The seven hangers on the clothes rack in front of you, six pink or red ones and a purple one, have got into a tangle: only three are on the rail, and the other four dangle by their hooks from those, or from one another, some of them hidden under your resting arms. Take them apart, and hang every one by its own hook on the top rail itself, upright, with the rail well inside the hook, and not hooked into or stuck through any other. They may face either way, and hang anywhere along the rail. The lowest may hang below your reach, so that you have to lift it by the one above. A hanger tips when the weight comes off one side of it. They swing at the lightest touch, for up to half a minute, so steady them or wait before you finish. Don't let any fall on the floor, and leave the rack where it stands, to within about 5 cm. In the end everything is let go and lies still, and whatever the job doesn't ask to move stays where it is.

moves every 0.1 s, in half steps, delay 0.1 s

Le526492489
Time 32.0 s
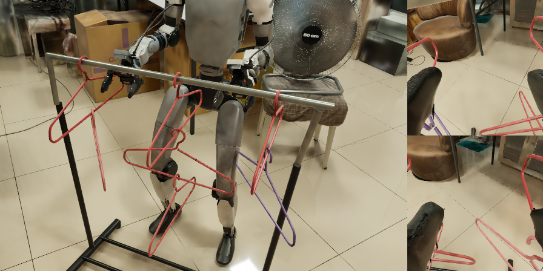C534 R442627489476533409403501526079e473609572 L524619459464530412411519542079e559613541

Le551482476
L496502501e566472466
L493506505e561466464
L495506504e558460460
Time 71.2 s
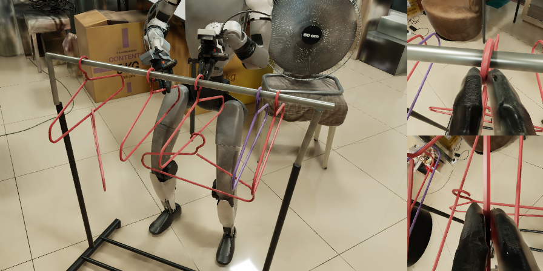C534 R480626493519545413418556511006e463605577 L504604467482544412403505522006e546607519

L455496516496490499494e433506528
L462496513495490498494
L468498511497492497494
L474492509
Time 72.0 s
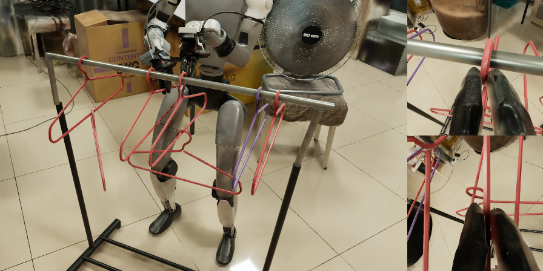C534 R480626493519545413418556511006e463605577 L493604471488544411401504515006e534607524

L492496501495498498494
L483498506496498501494
Re501500502 L482496509e495496498
L484494508
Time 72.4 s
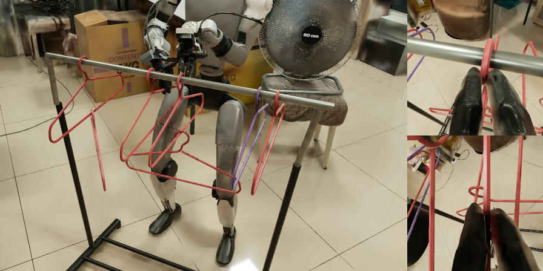C534 R480626493519545413418556511006e463605577 L493605471492543410401506511006e532607525

L484496508
L480498509
L482498509
L486498509
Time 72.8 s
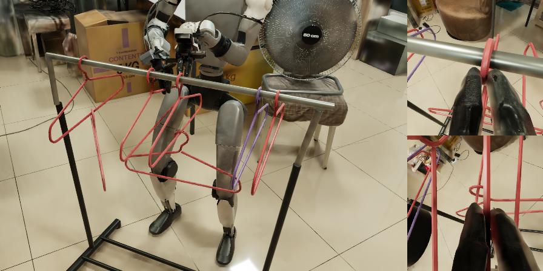C534 R480626493519545413418556511006e463605577 L492605471493542410401506510006e532606525

L488498508
L488498508
L488498508
L490498508
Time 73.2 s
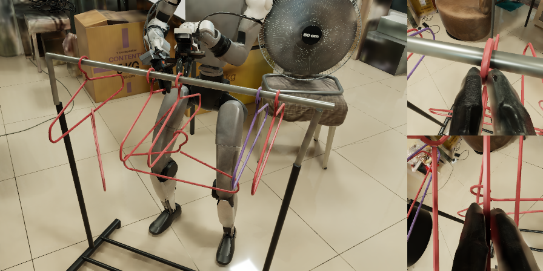C534 R480626493519545413418556511006e463605577 L492605471493542410401506511006e532606525

L491498505
L495498504
hold
hold
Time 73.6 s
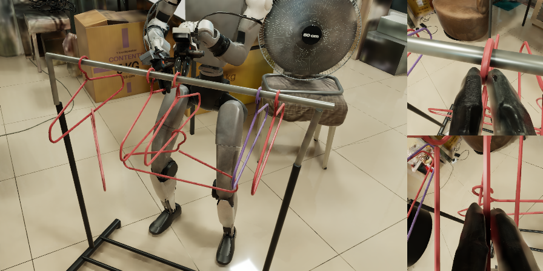C534 R480626493519545413418556511006e463605577 L491605472491542410401506512006e531606525

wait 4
R500500500500500500514 L499498498498498501514
R500500500500502500508 L499500498500498500508
R500500500500502500505 L501500497500498500505
hold
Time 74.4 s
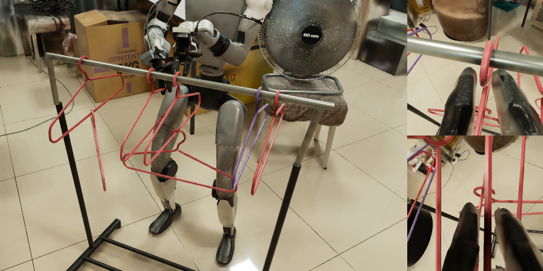C534 R480626493519545413418557511014e463605577 L490605472491542410401505512015e531606525

hold
hold
R497494520496504501500 L502494518496506501500
R497486539490506501500 L504486537496514506500
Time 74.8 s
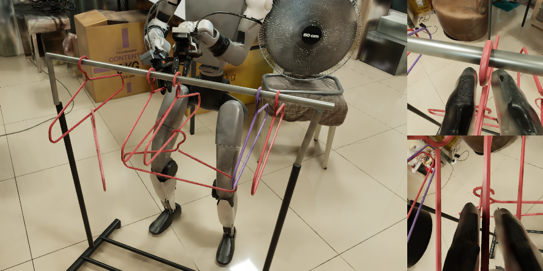C534 R480626494518545413418556512014e463605580 L491605472491542410401505513014e533607526

R478472546485506505500 L516500539494524506500
R462462537481502507500 L525518529496530506500
R440464523486498509513 L533536510494534502513e592522514
R429468514491494510513 L533538497494534502513e599512510
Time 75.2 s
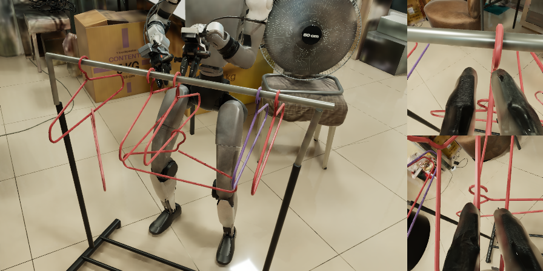C534 R473623501514539409416553510019e461602588 L496608477477539411404506527019e543610528

R423474510494492508508 L540540482494528500508
R419480511499492504500 L533534474493526498500
R418480514501492504500 L520530474494526500500
R414480515503494503500 L519532470495526498500
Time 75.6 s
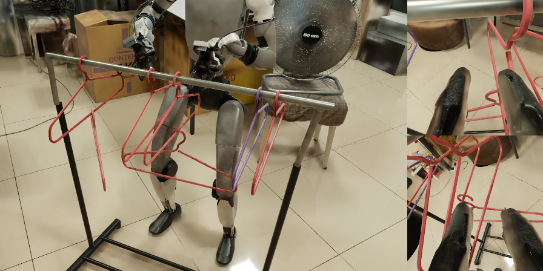C534 R460619504517539409413549504026e455596590 L501615474461536415411509545026e558610528

R442486510 L516522479497516499500
R442486510506498500500 L509520484499516498500
R433484515508496499500 L504524486499520498500
R414482520511496502500 L508532480500524494500
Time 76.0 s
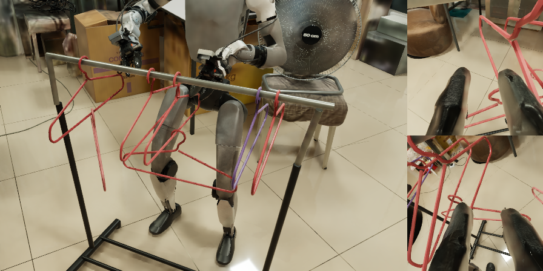C534 R450617506520542412412547503026e450590590 L502620471451537421418511556026e565607526

R440488515508500499500 L508522487499514496500
R440494515512502498500 L505522490501516496500
R431498520518502496500 L502522489499522496500
R415498524523504498500 L504530486500524494500
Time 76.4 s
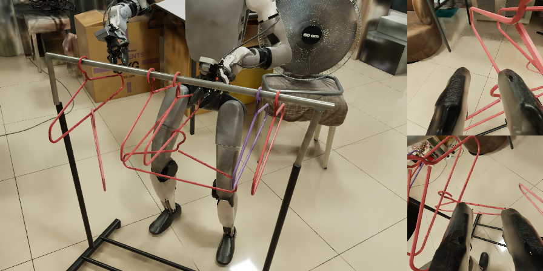C534 R441616508521548415412547504026e446584588 L501624470443538427425512565026e568605525

R425516527528508496500 L501534485500530494500
R431530526532510499500 L499540485501534491500
R445532524528510501500 L502546487502538487500
R454524520522510503500 L499548492502540489500
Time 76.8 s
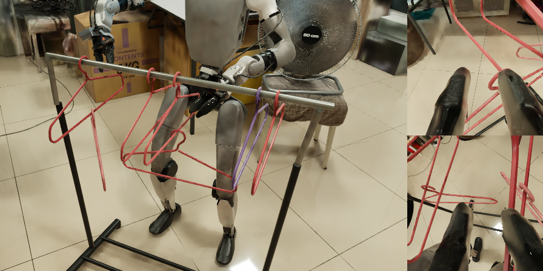C534 R429619512520562424412546514026e442579583 L500632468430543443443515581026e569602521

R469512513513508502500 L502544495502538489500
R479500507507506502500 L505540496502532489500
R484494503 L505530496501524491500
R486490503 L505524496502518493500
